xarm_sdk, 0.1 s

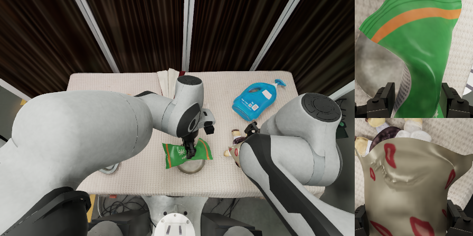R 330 -276 200, 0 0 -100, -87 -49 -1, 63. L 338 -49 99, -39 -3 -92, -89 -25 39, 43. Camera 161 -16 842, 39 1 -92, 4 -100 0
right.set_servo_cartesian([329.8, -275.8, 199.8, -179.7, 0.0, -60.4])
right.set_gripper_position(631)
left.set_servo_cartesian([338.0, -48.8, 99.0, 157.2, 4.2, -75.8])
left.set_gripper_position(432)

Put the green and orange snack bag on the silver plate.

right.set_servo_cartesian([326.6, -275.0, 196.5, -179.9, -0.2, -60.2])
right.set_gripper_position(450)
left.set_servo_cartesian([341.5, -63.3, 74.0, 155.5, 3.5, -74.9])
left.set_gripper_position(430)
